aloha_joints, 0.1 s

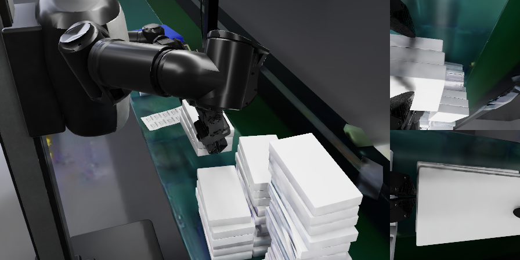R joints 64 -123 -42 -144 -60 39 -6, 318 -107 170, 27 40 -87, 96 0 30, 0. L joints 5 46 -7 -116 136 52 38, 324 74 191, 21 -81 -55, 9 -55 83, 86. Camera -41 -1039 926, 25 79 -57, 95 -30 0
[0.080, 0.809, -0.131, -2.024, 2.374, 0.915, 0.665, 0.93, 1.110, -2.155, -0.740, -2.517, -1.041, 0.683, -0.101, 0.00]

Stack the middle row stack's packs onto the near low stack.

[0.030, 0.804, -0.170, -2.039, 2.420, 0.911, 0.701, 0.89, 1.062, -2.095, -0.729, -2.570, -1.035, 0.696, -0.093, 0.00]
